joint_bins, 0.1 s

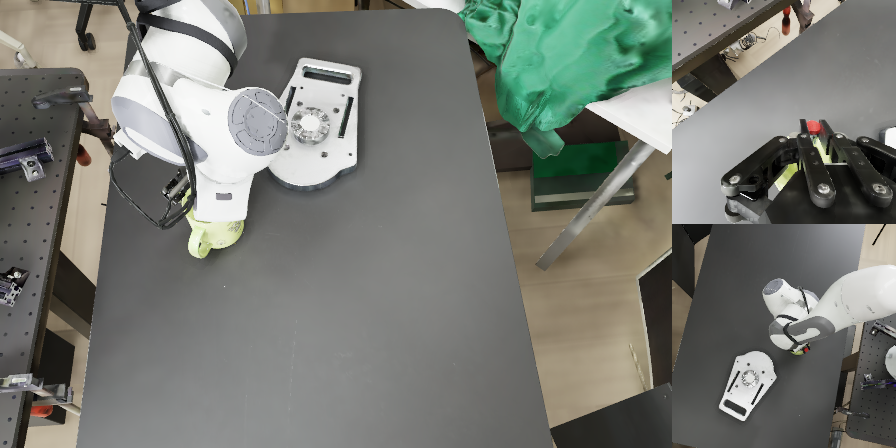R joints -8 18 3 -135 21 125 19, 384 30 129, -42 35 -84, 64 77 0, 17. Camera 577 -449 910, 3 44 -90, 100 -6 1

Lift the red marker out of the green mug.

132 106 130 113 125 134 137 0
